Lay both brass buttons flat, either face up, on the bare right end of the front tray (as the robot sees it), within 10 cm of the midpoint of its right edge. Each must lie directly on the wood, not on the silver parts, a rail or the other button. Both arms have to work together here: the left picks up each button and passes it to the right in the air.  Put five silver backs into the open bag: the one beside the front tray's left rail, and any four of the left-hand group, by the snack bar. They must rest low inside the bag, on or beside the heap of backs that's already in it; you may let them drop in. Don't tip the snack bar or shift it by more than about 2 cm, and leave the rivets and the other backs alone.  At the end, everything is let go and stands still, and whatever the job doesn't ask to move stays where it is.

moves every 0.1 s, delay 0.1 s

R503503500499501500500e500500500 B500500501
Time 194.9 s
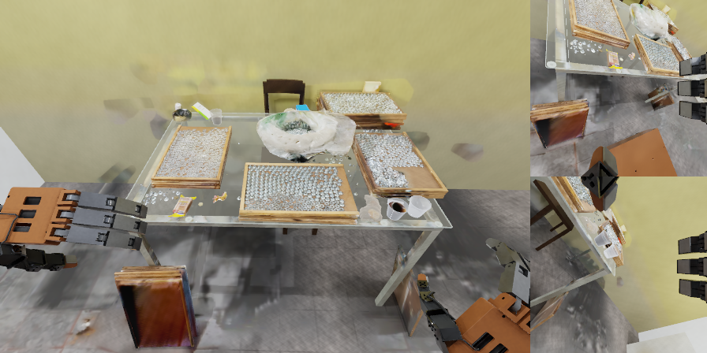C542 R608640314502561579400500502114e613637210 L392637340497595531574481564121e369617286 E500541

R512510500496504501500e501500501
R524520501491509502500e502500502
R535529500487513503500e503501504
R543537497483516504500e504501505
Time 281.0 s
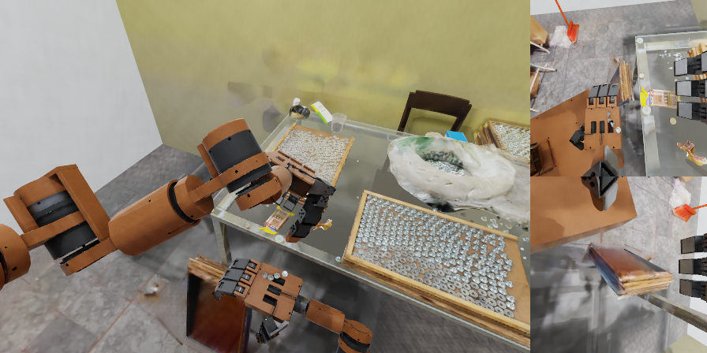C542 R492707324502599487526487404114e575639245 L511627350464578448450530581115e429590310 E500541

B498479496
B498480496
B498480496
B498480496
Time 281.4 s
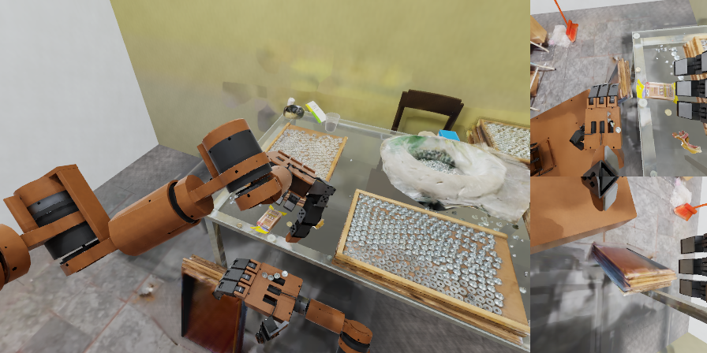C542 R491700317502599487525487404114e573632236 L511620342463578449451530582115e428583303 E500541

B498480495
B498480495
B499480496
B499480496
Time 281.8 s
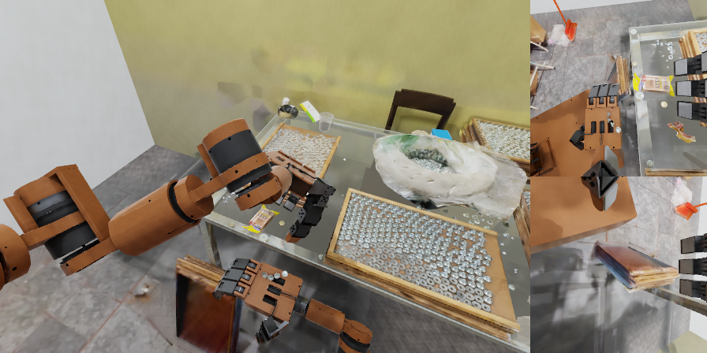C542 R492705320502599487525487404114e574637240 L512625346463578449451530582115e429588307 E500541

B499480496
B498480496
B498480495
B498479495
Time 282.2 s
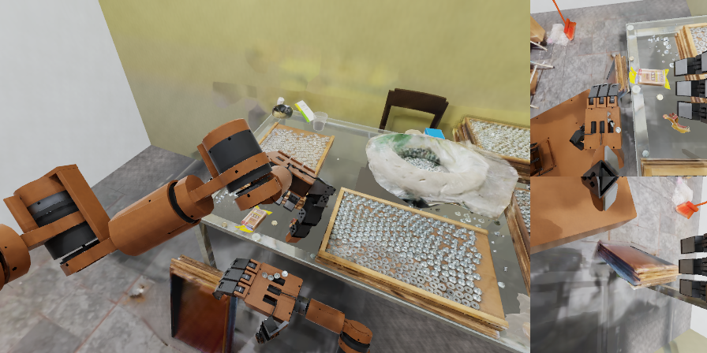C542 R492704322502599487525487404114e574636242 L511624348463578449450530581115e429587308 E500541

B498479495
B499479495
B499480496
B499485497
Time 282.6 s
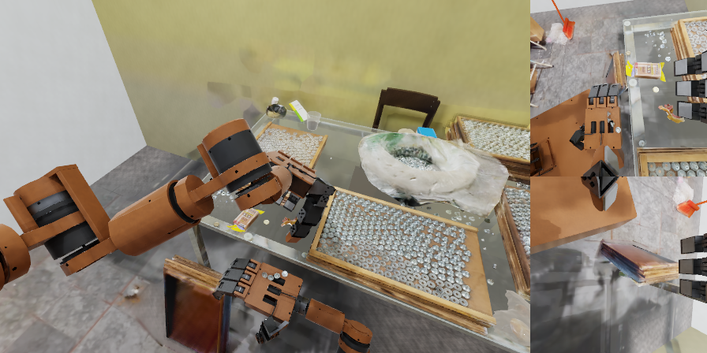C542 R495701317502599487527487405114e578633238 L514621343464578448449530581115e432584302 E500541

B499490498
B500494499
hold
hold
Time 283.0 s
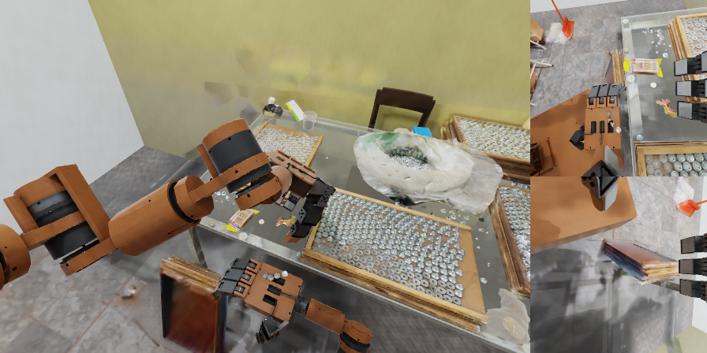C542 R491708319502599487525487404114e573640239 L510628345463578449450530581115e427591305 E500541

hold
L499502497501500498500e496504500
L499509490502499494500e487514498
L499517479503498490500e478524496
L498521469502499487500e472530493
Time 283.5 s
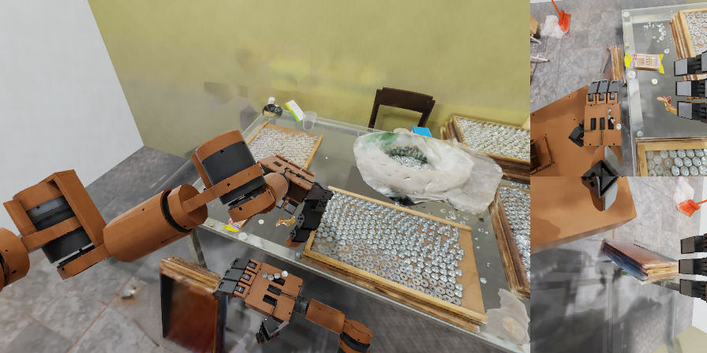C542 R491708319502599487525487404114e573640239 L510630342469581450451532581115e424595305 E500541

L497520462501500486500e470531490
L496516462500500487500e474527489
L497509473500501492500e483517492
L498503490e493506497
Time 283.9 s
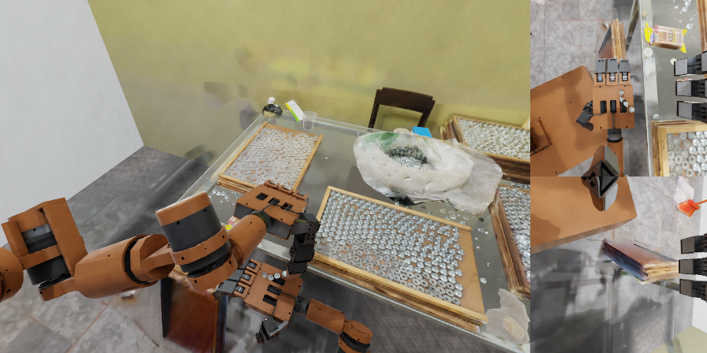C542 R491708319502599487525487404114e573640239 L510637327485586451458540582115e414606301 E500541

hold
hold
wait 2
R501501508e500499508
R503502523500501499500e500498522
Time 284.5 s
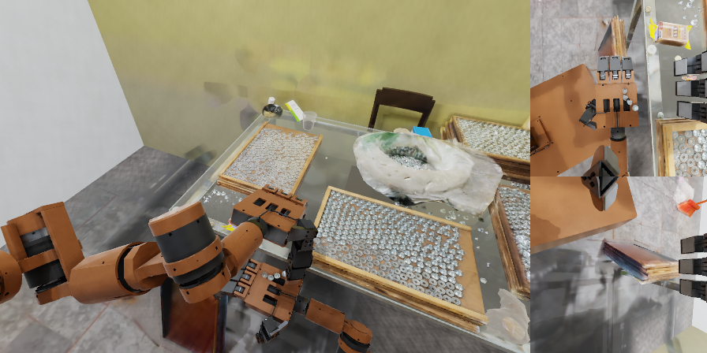C542 R491708320502599487526487404114e573640241 L510638325486586451459540582115e412607301 E500541

R503501526e500497524
R501499514e500498513
R500499503
hold
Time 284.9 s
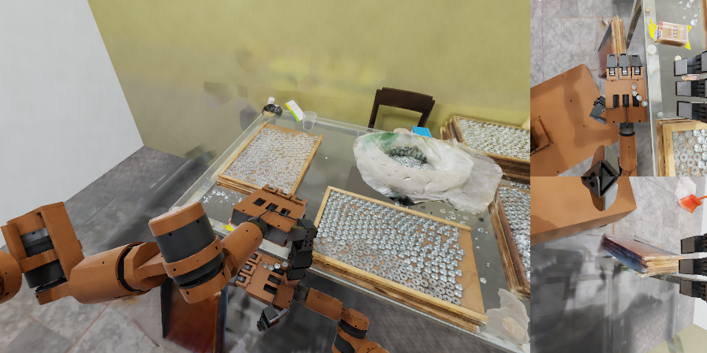C542 R491709327503599487525487404114e573639247 L509638325486586451459540582115e412607301 E500541

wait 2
R501499501
R501499502500501501500
R501499502
R502500502
R502500502
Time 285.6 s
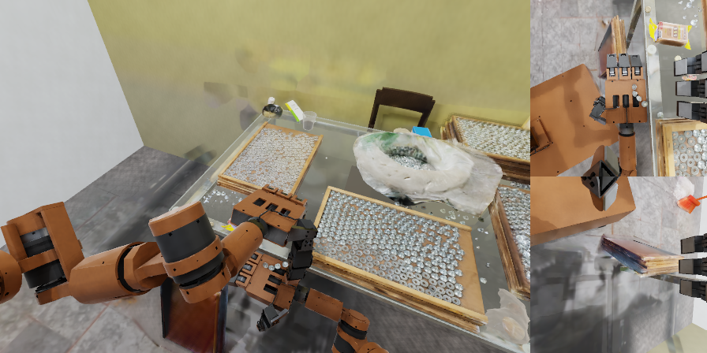C542 R491708327502599487525487404114e573639247 L509638325486586451459540582115e412607301 E500541

R501499502
R500500500
R500500500
R500499500
R499499499
hold
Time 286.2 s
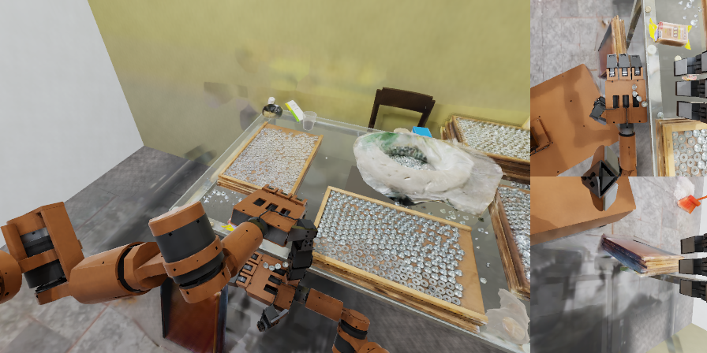C542 R491709327502599487525487404114e573639247 L509638325486586451459540582115e412607300 E500541

hold
L504510501e501504497
L509528502500499499500e501511491
L509532501e501513490
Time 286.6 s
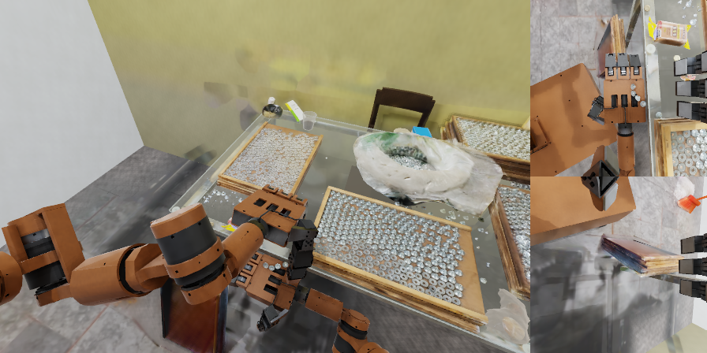C542 R491709327503599487525487404114e573639247 L511641326487586451459540582115e412608300 E500541

L504517500e501507494
L502503500
hold
hold
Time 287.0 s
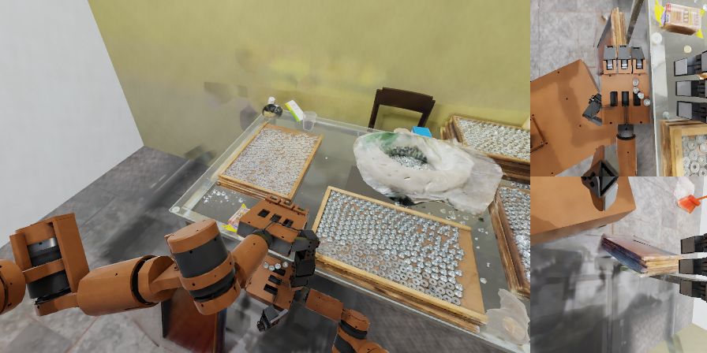C542 R491709327503599487525487404114e573639247 L512648326487586451458541581115e412611297 E500541

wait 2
L500501500
L501501500
L502501499
L502501499
L502501499
L502502499
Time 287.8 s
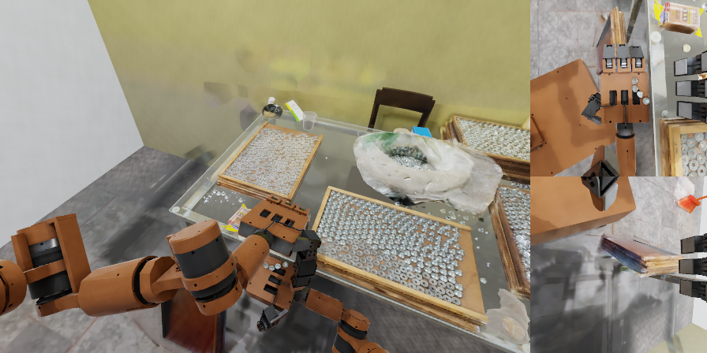C542 R491709327503599487525487404114e573639247 L513648326487586451459540582115e413611297 E500541

L502502499
L502501499
L502501499500500501500
L502501499
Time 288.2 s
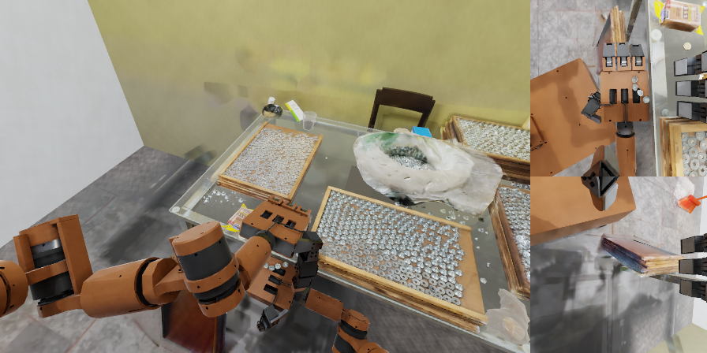C542 R491709327503599487525487404114e573639247 L514648326487586451459540581115e414612297 E500541

L502501499
L501502500
hold
L500502500
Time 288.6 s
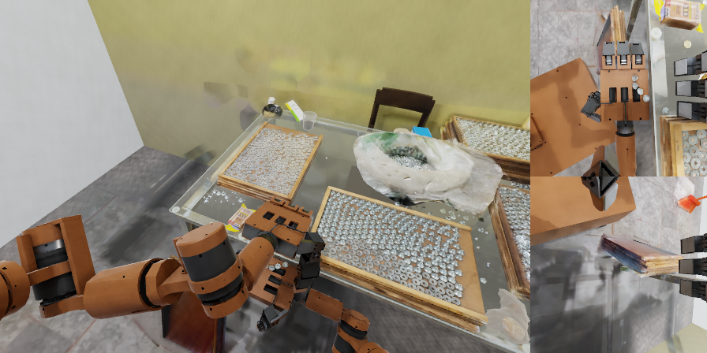C542 R491709327503599487525487404114e573639247 L515649325487586451458540581115e415612297 E500541

L500503500
L500503500
hold
L500502500
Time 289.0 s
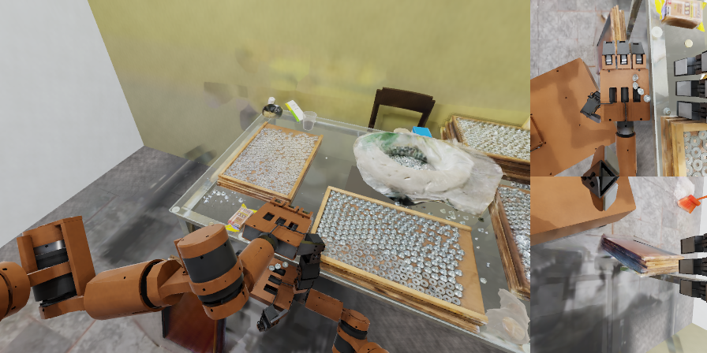C542 R491709327503599487525487404114e573639247 L515650325487586451458540582115e414612296 E500541

L500503499
L500502499
L500502500
L500502500
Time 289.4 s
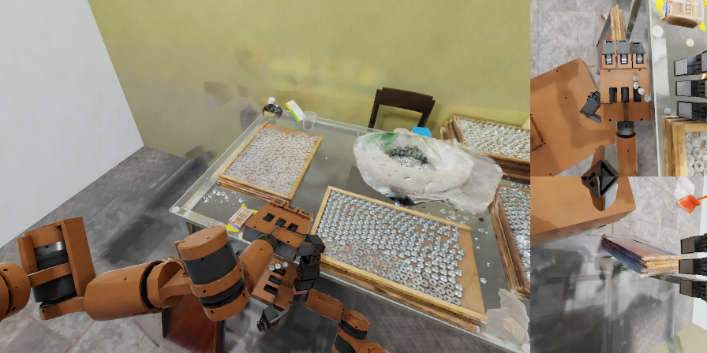C542 R491709327503599487525487404114e573639247 L515650325487586451458540582115e414612296 E500541

L500502500
L500502500
L500500500
L500500500
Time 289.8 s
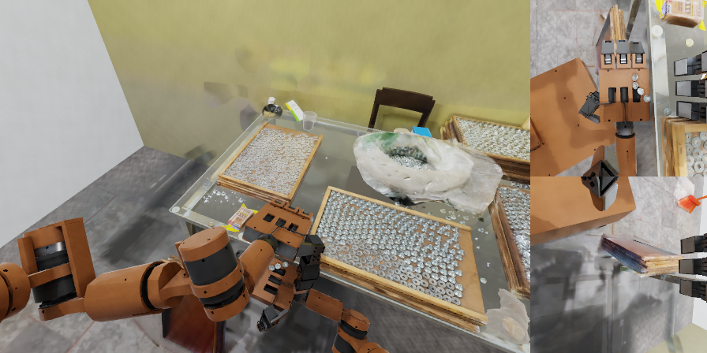C542 R491709327503599487525487404114e573639247 L515651326487586451458540582115e414613296 E500541

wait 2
L499501496
L498501493
L497501492
L497502493499500500500
L496501492
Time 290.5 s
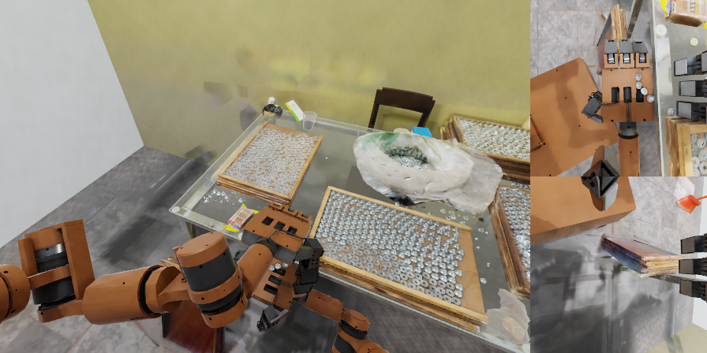C542 R491709327503599487525487404114e573639247 L514651324487586451458540582115e414613296 E500541

L494499489498500501500
L493499488497500501500
L494498487497500501500
L494499489
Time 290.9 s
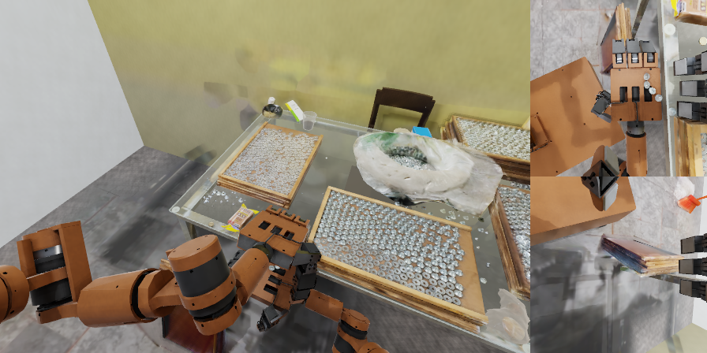C542 R491709327503599487525487404114e573639247 L512651319487585449458542580115e413614295 E500541

L494499489498500501500
L494498488
L493498487498500501500
L495499490
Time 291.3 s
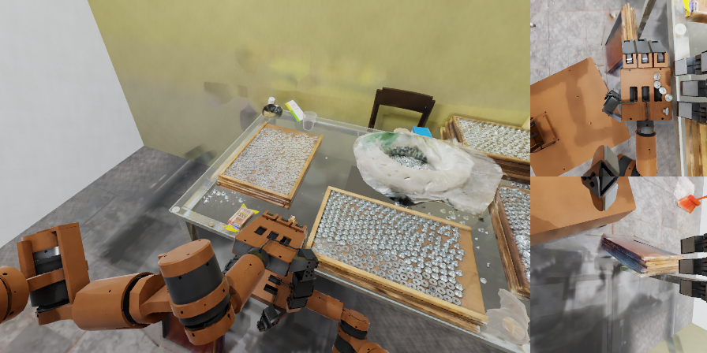C542 R491709327503599487525487404114e573639247 L510650315486583447458544579115e413614295 E500541

L494494487
L492488483
L495482490e505489508
L500477499e508484512
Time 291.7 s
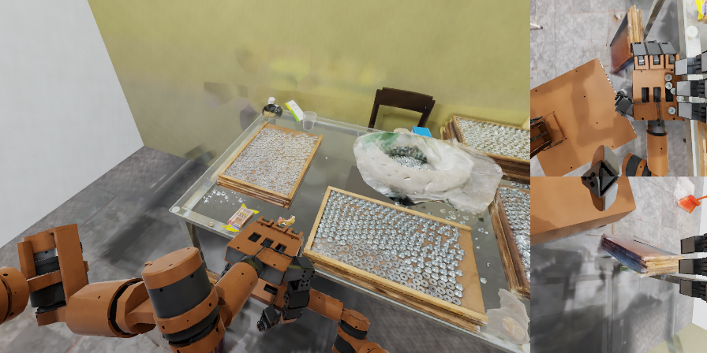C542 R491709327503599487525487404114e573639247 L506647308484582445457544579115e413613296 E500541

L504477510
L507479516
L504489510
L501496503
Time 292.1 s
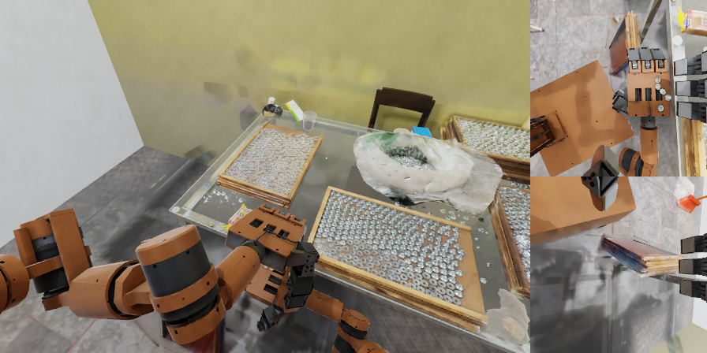C542 R491709327503599487525487404114e573639247 L508639312485582445457544579115e416609299 E500541

hold
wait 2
L500500504e500500500
L500500512503500499500e495500501
L499501522507500498500e489501501
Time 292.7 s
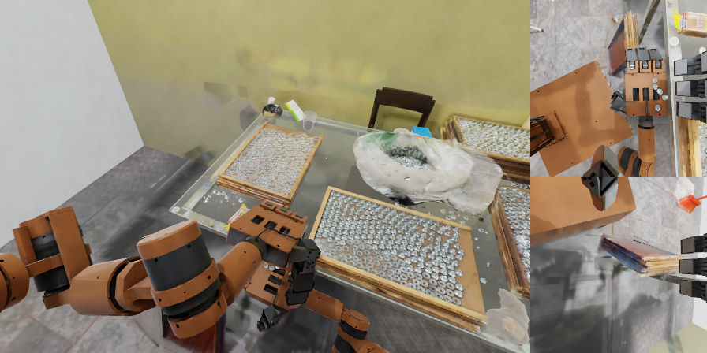C542 R491709327503599487525487404114e573639247 L508638313485583446458544579115e415608299 E500541

L497501533511500498500e484502502
L494500542514501498500e478503502
L491499547516502498500e473503501
L488498550518503499500e469503500
